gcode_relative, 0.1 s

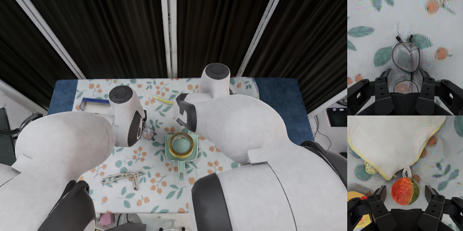R 570 -148 34, -1 -1 -100, -84 -54 1, 66. L 494 131 19, -1 1 -100, 96 -29 -1, 46. Camera 215 -59 876, 38 5 -92, 5 -100 -4

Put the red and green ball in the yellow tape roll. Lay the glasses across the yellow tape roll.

T2 G91 G1 X0.3 Y-0.1 Z-0.7 A0.0 B0.0 C0.0 S45.7
